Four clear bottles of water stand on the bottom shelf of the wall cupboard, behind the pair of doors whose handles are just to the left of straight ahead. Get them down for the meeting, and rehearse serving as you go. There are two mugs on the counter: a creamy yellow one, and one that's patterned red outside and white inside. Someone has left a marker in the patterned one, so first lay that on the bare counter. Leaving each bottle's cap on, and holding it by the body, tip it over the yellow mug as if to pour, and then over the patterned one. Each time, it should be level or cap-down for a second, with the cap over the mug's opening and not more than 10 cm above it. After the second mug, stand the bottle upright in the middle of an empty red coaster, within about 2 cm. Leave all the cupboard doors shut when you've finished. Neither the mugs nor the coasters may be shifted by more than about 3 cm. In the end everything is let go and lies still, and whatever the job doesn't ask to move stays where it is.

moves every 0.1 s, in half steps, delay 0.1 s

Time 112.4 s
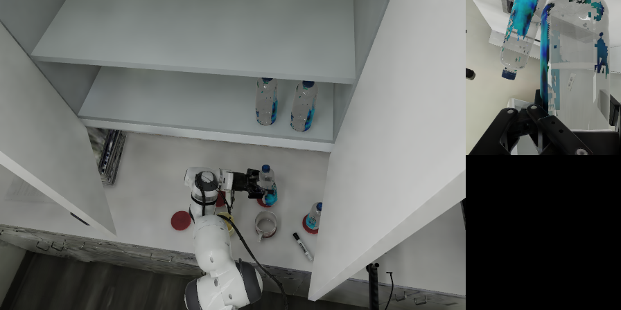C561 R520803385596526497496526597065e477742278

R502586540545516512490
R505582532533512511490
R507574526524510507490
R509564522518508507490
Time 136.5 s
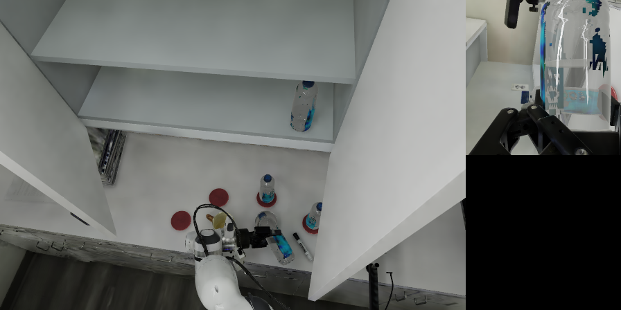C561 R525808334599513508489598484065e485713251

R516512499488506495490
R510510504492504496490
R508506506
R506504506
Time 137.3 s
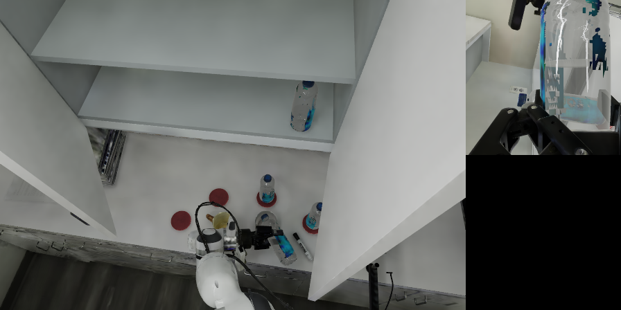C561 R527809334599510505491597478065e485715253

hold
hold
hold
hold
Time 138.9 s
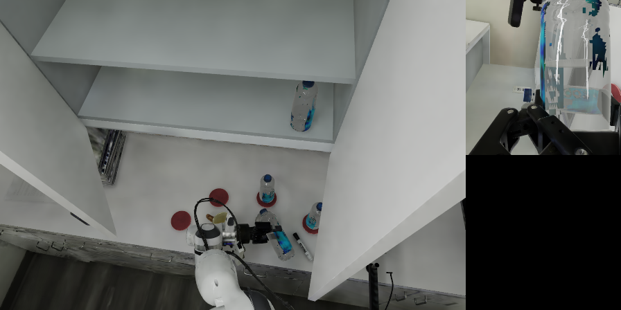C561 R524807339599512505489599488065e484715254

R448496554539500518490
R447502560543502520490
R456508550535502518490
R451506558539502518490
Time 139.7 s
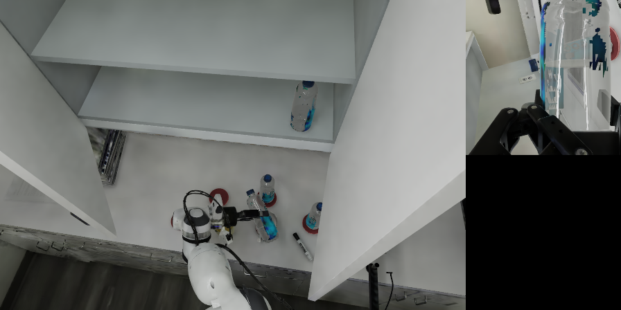C561 R512801354597523512475594523065e482717255

R452512554535502516490
R449512562539502518490
R443516569543502520490
R435518579549502522490
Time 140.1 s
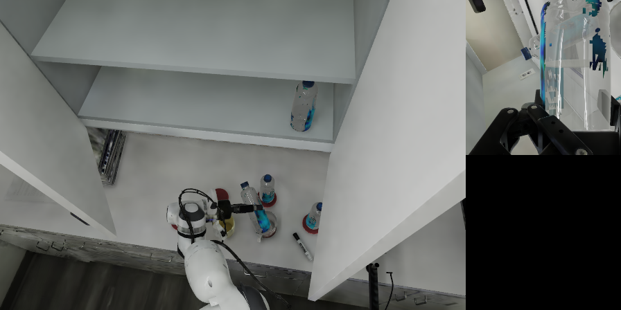C561 R505799362595527516469587539065e481718257

R430518585553502524490
R426524585555502524490
R426528587555502524490
R424534585555504522490
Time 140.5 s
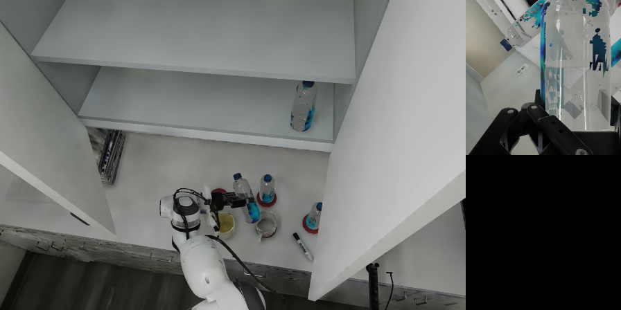C561 R496799372592532522461571559065e478722260

R424536585555504522490
R418542582555502522490
R413544578555502522490
R437536559541500516490
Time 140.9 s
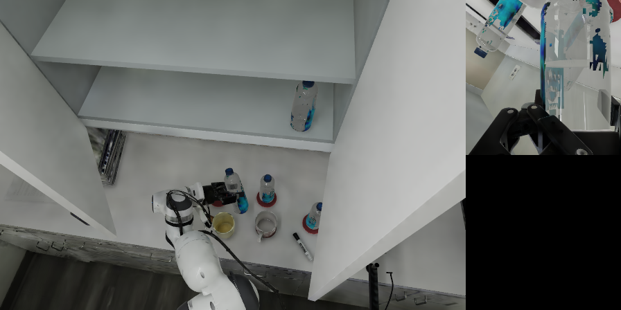C561 R486802381589535529457549576065e474727265

R434536555541500514490
R430538555545500516490
R442532549539500512490
R436542549539500514490
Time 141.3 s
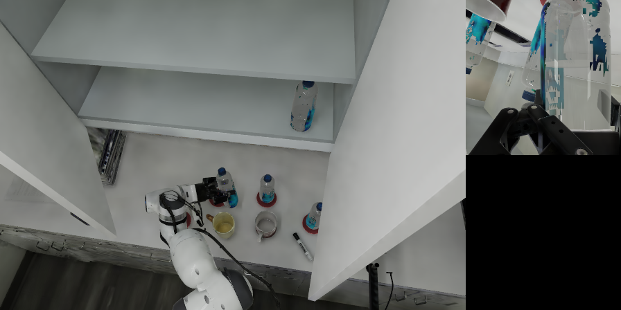C561 R477806387587536534455530584065e470732268

R432548549541500514490
R440546545537498512490
R448554540531498511490
R459558534526498509490
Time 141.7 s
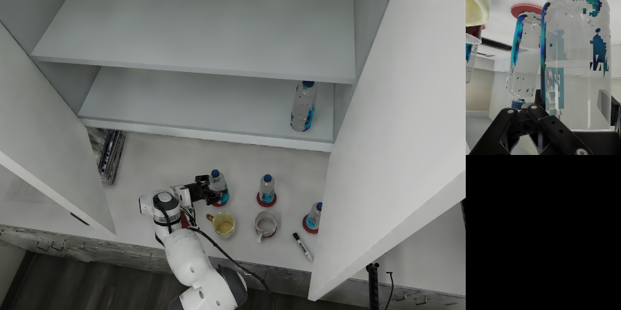C561 R468811390585536538455513588065e467737271

R469558531522500507490
R475552529520498505490
R481540527516498503490
R485534525512498501490
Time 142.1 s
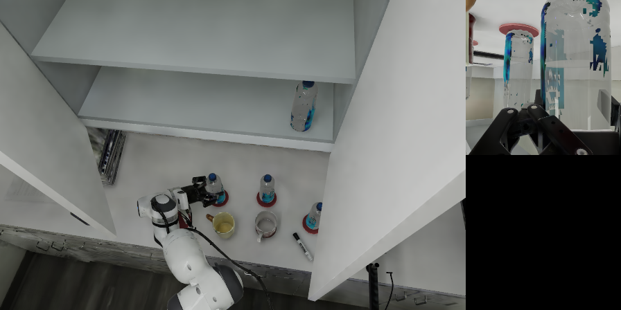C561 R464818392585535540456504590065e464742273

R489530523508498502490
R493530520508496502490
R495530516506496500490
R495532514506496500490
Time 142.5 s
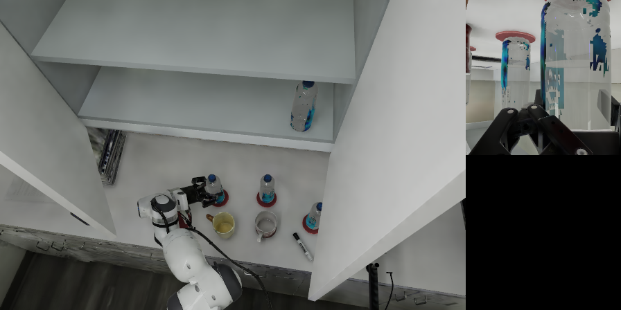C561 R464821393585535540457502590065e463745274

R495532514506498500490
R495528516506498500490
R495522516506496502490
R495516514506496502490
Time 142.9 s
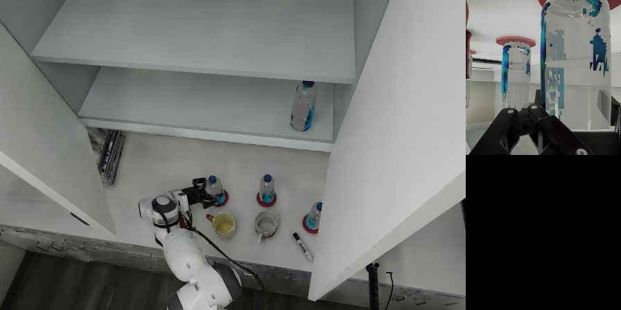C561 R464824393585535540457503590065e463747275

R495512514506496502490
R495510514506496502490
R495512514506496500490
R495510512506496500490
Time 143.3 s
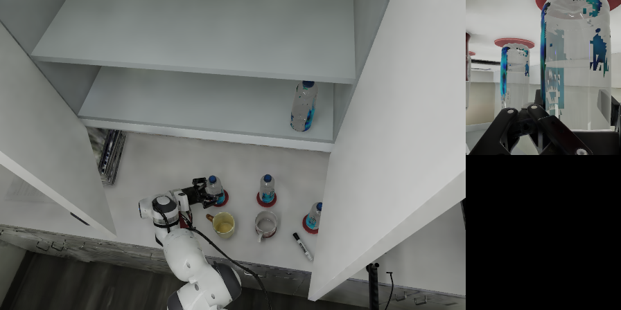C561 R463824394585535540457502590065e463747275

R496508508
R496504504
R498504502
R498506502
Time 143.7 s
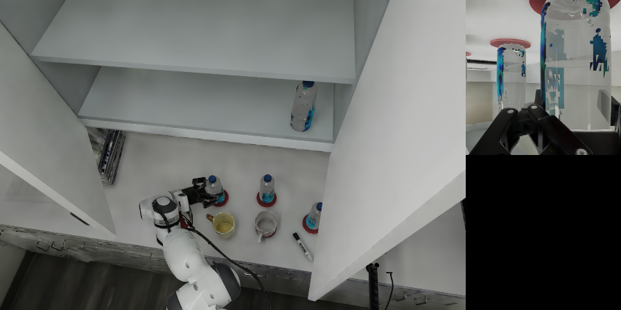C561 R463825395584534542456500590065e462748275

R498506502
R498506502
R498504502
R498504502
R498504502
R498504502
R498504502
R498504502
R498504502500500502524
R498504502500500502524
R498504502500500502524
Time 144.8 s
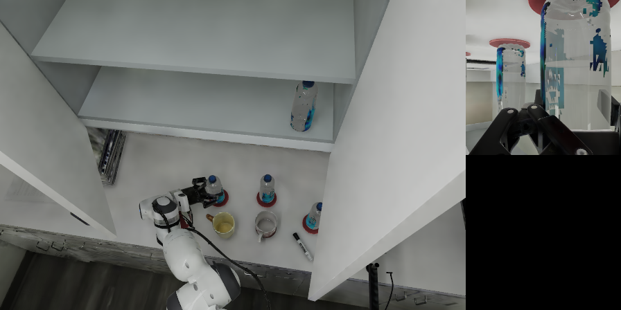C561 R463825395584534542455499589068e462748275

R504500496498502498517
R508496494498502496508
R508492492
R508492492
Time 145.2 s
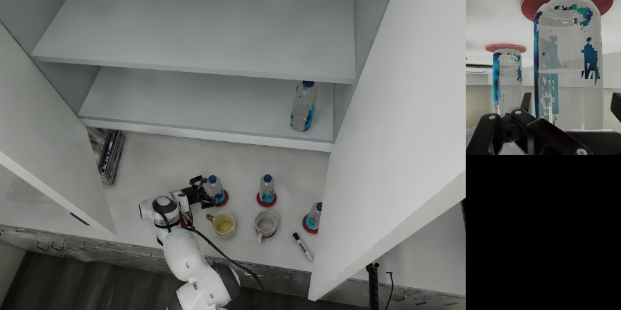C561 R462827396583535543455498589088e462749275

R508492492
R506492492
R504492494
R502494494
R500496496
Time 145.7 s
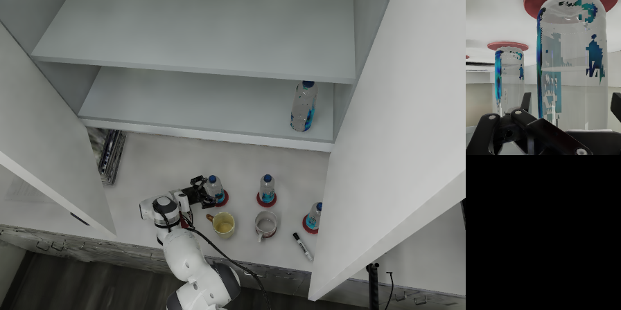C561 R463826395584534542456499590088e462749275

R473490483
R447482472496496500500
R416458456498494502500
R397438441498492502500
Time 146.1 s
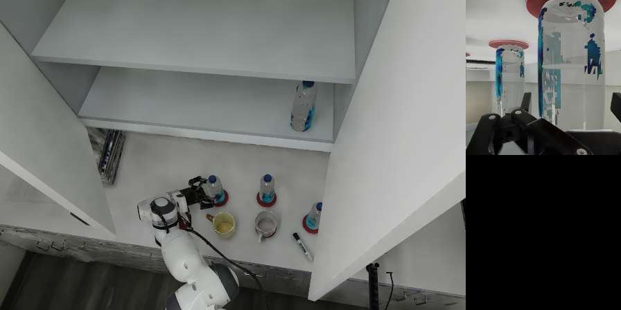C561 R460825394584533543455500589088e461748274

R419404442494490506500
R451380444490490508500
R506366458486490511500
R551362468485490513500
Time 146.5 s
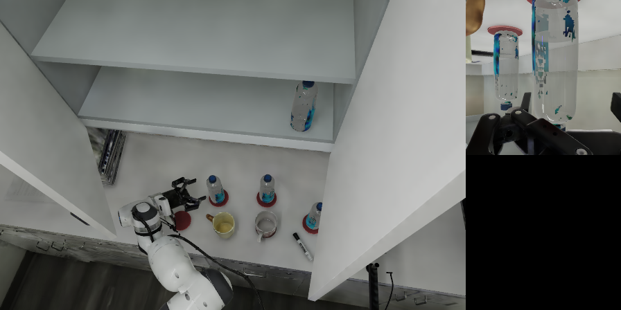C561 R446810389581533548449500586088e459741268

R579368474483488513500
R593380482483486515500
R595388482485484515500
R593392480485484515500
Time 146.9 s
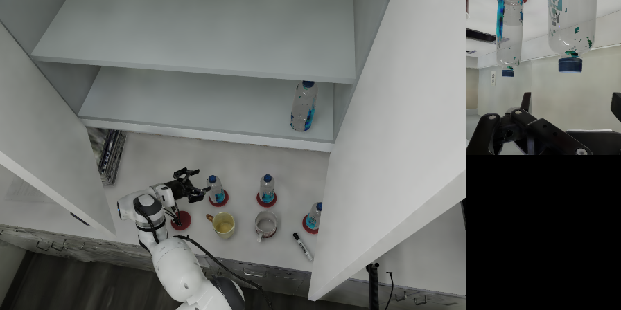C561 R456787388579537550446503584088e468726260

R587392474487484515500
R583390472487482515500
R581388470489482515500
R581388468489482513500
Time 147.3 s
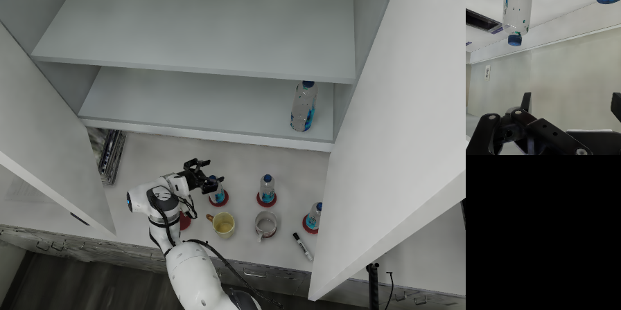C561 R469767388574542552440505580088e478715251

R581388468491482512500
R579390468493480512500
R579390470495480512500
R579390470494480510500
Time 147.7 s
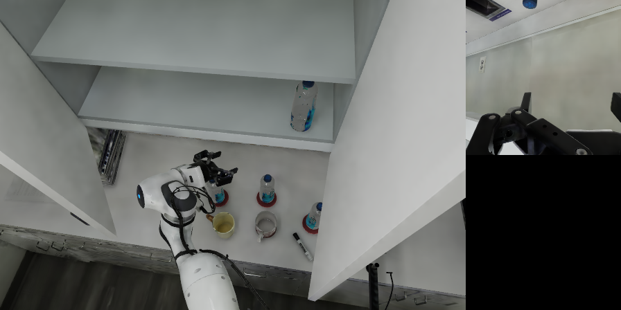C561 R482747385569546556435506575088e487708240

R581390472496480510500
R579390476498480510500
R581390480500478510500
R581392484500478508500
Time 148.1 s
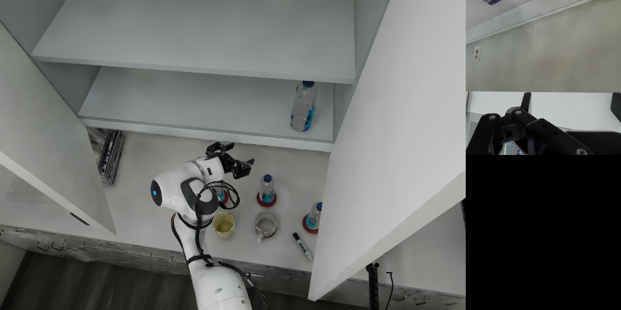C561 R496727382564548561429506570088e493704229

R584392490502478508500
R584390496504478506500
R586386500506478506500
R586382506508478506500
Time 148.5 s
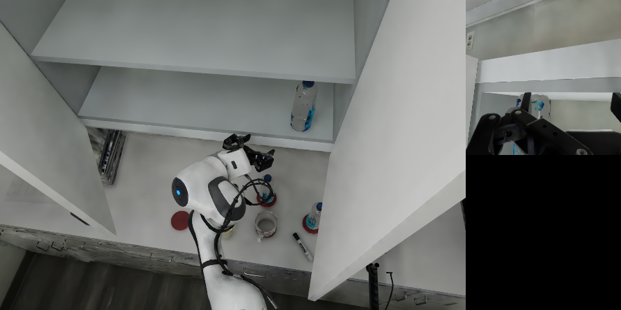C561 R510710380558548566423504564088e498703222

R588380508510480504500
R588378508512480501500
R559414511510484502500
R527448513508488502500
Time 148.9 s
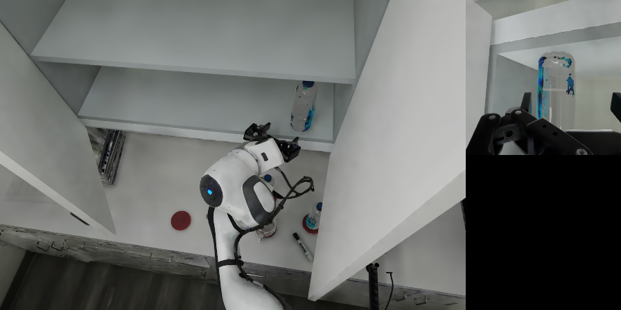C561 R525693379552545573418502557088e501702219

R501478516504492504500
R489492517502494504500
R489494517502494504500
R489494517502496504500
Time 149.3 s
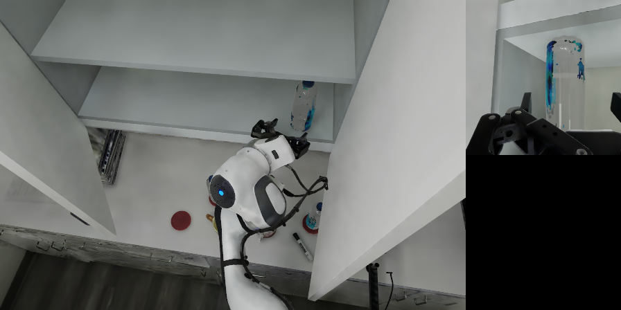C561 R528689379550544574417502555088e501702219

R493494514
R497496512
R498498508
R500498504
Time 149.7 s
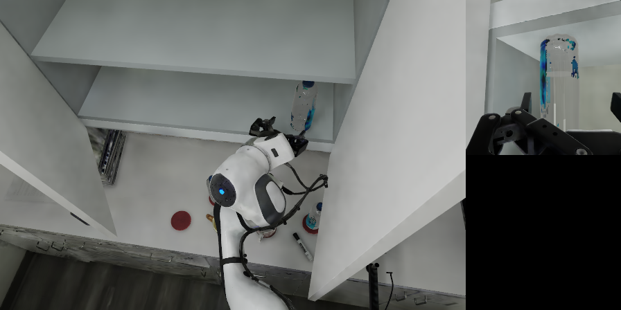C561 R527688380548544576416500554088e501702220

hold
hold
hold
hold
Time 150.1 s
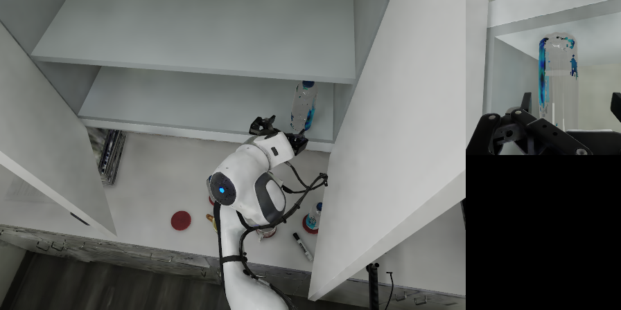C561 R527688381549544576416500554088e501702221

hold
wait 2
R515502517
R532502539
R547502562
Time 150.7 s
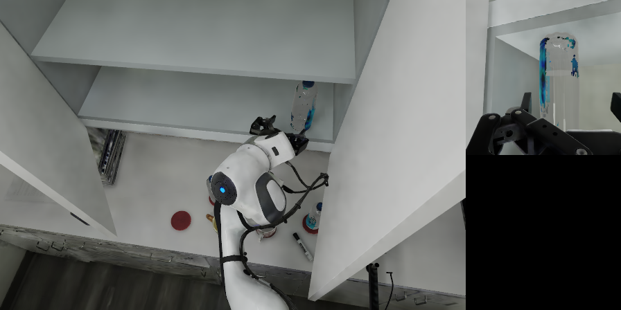C561 R528688381548544576416500554088e501703222

R554500578
R547498576
R539496570
R531492561
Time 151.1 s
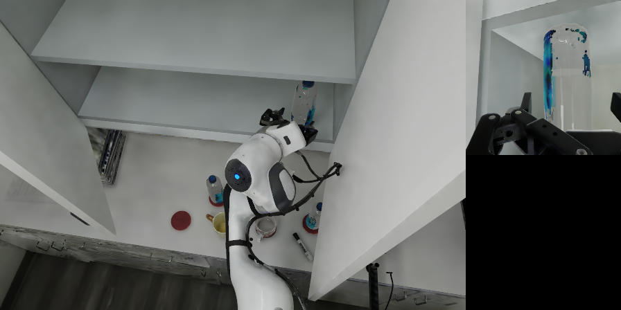C561 R535690389548545575416500554088e501704229

R524490551
R522490543
R516490533
R513490529
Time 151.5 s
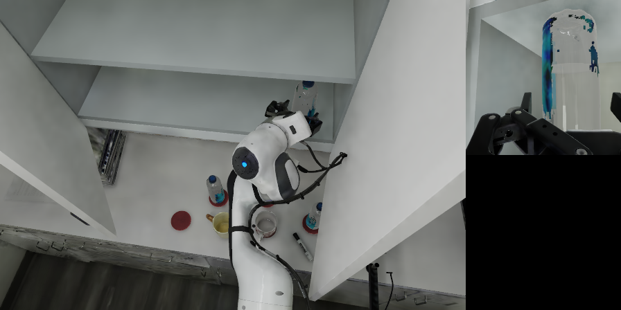C561 R538690396548545575416500554088e501706237

R513492525
R513492523
R513494523
R513496523
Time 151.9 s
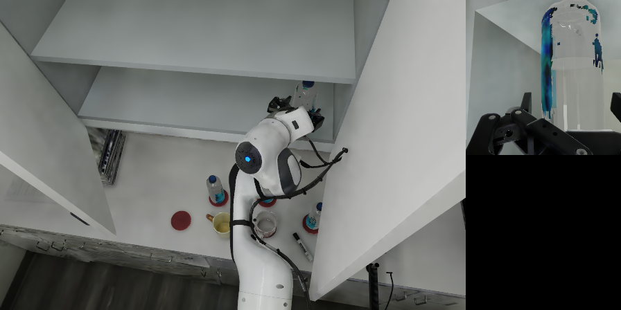C561 R540689399548545576416500554088e501707241

R511496520
R507496514
R504496510
R502496506
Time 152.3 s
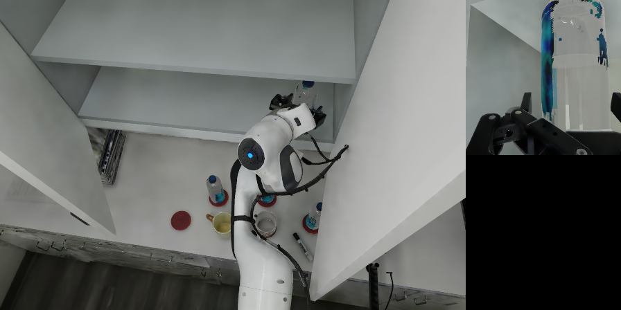C561 R541689401548544576416500554088e501709243

R502496504
R502496502
hold
hold
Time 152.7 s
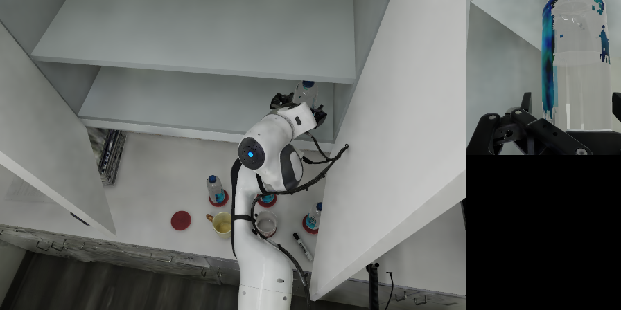C561 R542688401548544576416500554088e501709244

R496500502
R494502500
R494502500
hold
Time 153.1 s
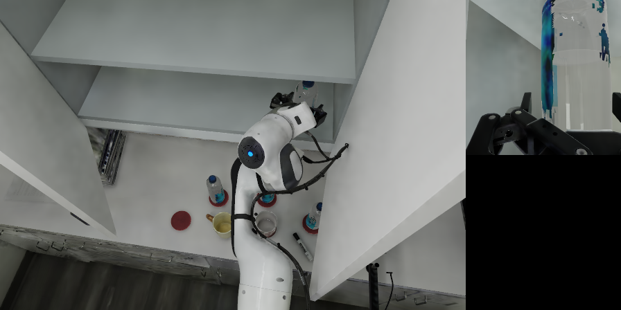C561 R542688402548544576416500554088e501709245

hold
hold
hold
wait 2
R500500498500500500460
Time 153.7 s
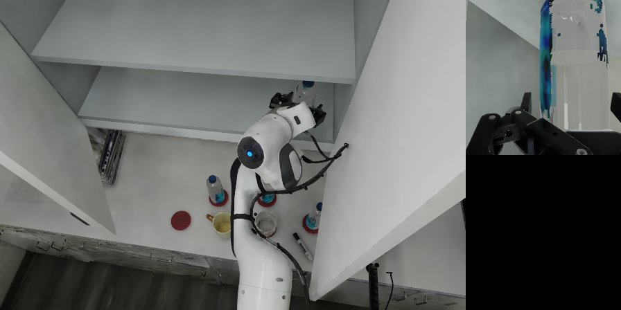C561 R541688402548544576416500554088e501709245

R500500498500500500460
R500500498500500500460
R500500498500500500460
R500500498500500500460
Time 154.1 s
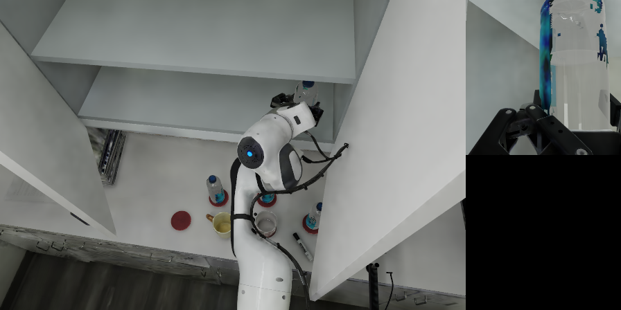C561 R541688402548544576416500554066e501709245

R500502498500500500460
R500502498500500500460
R500502498500500500460
hold
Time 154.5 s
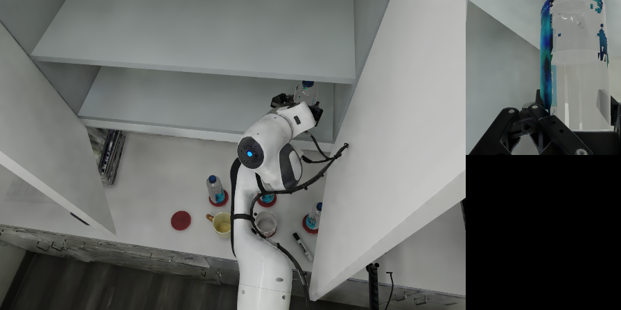C561 R541688402548544576416500554063e501709244

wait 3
R497486482500504502490
R494470464502508502490
R485468437500508500490
R476470413500508500490
R470478401500508500490
R463496396494506496490
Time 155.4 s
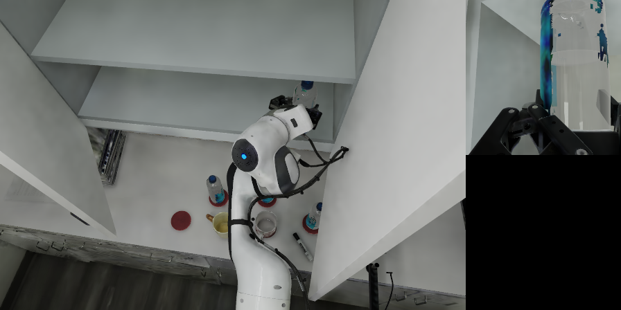C561 R540685396551544574417501556063e500707240

R457510394490504490490
R451518394485504489490
R448540412481502483490
R449558432477502479490
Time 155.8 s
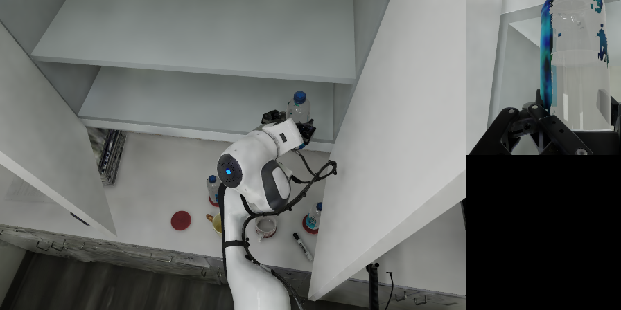C561 R534687383554547570419508558063e500704228

R456564450479500477490
R461570468479500475490
R465572476479500475490
R469568479479500475490
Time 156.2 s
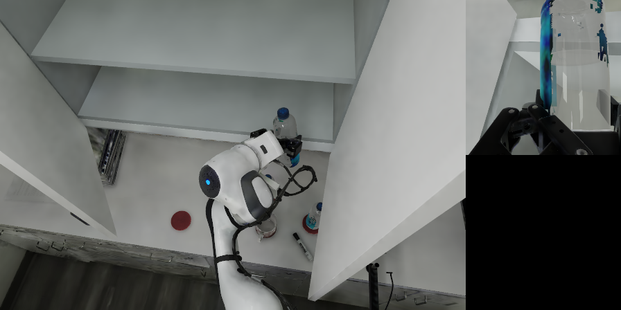C561 R527698377559550564420525555063e500702222

R469568483479498473490
R469568483479498473490
R469566485479498471490
R469566485479498471490
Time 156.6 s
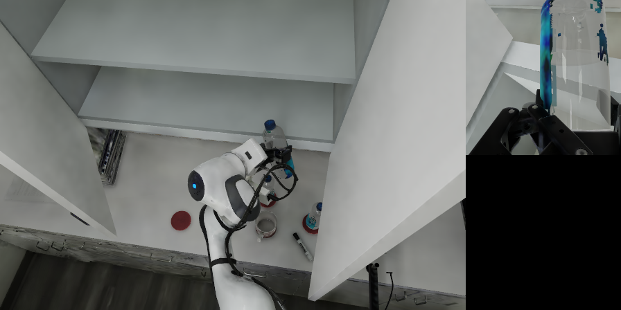C561 R522712376564550558423540549063e499702221

R471566487479496469490
R471566489479496469490
R473568489481496469490
R473568489481494469490
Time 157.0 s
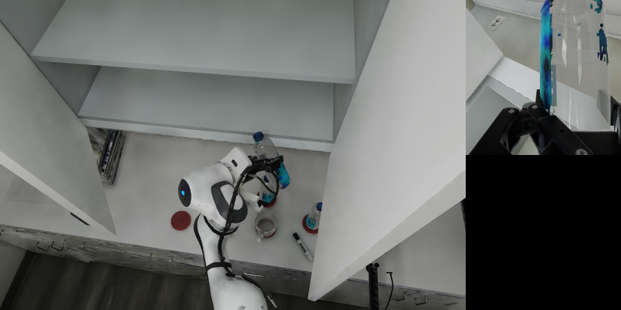C561 R517726374569549554428556541063e498702222

R473568487481494469490
R473568485481494469490
R473566485480494467490
R471566485480494467490
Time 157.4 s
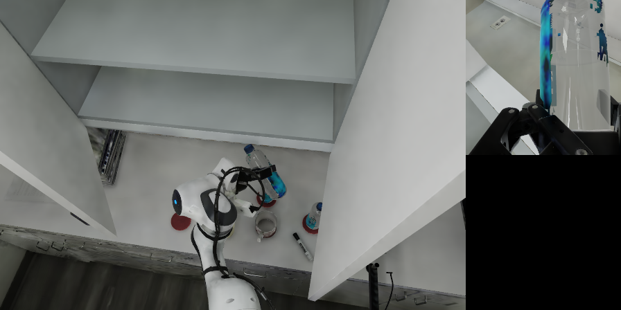C561 R512740372573546551435569531063e496703223

R482538491487496475490
R481538489489496474490
R481538487489494474490
R477550483485494471490
